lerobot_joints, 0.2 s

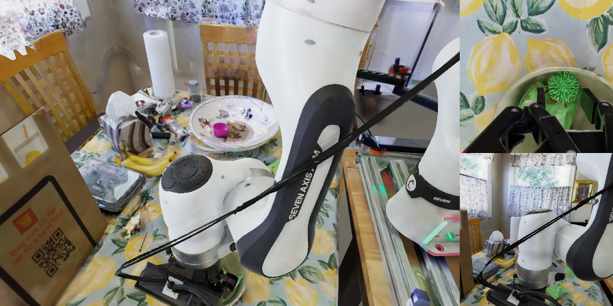R joints 19 31 4 -133 -6 164 133, 459 202 59, 0 0 -100, 96 -28 0, 44. Camera 369 456 664, 11 -75 -66, -99 -14 0
{"j1.pos": 18.8, "j2.pos": 31.2, "j3.pos": 4.2, "j4.pos": -133.3, "j5.pos": -5.5, "j6.pos": 164.2, "j7.pos": 132.8, "grip.pos": 51}

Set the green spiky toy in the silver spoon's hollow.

{"j1.pos": 19.4, "j2.pos": 33.9, "j3.pos": 3.6, "j4.pos": -132.0, "j5.pos": -5.7, "j6.pos": 165.9, "j7.pos": 133.0, "grip.pos": 51}
